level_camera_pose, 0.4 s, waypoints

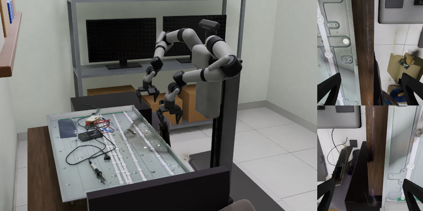R -68 697 1986, 1 100 2, -95 1 -32, 89. L 59 698 1640, 2 100 1, 94 -2 34, 81. Camera 859, 0 34 94, 100 0 0
R483674747501600502405501468089 L515675660502600501594498534081

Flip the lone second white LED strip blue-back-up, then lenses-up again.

L474681662500600500595499531070
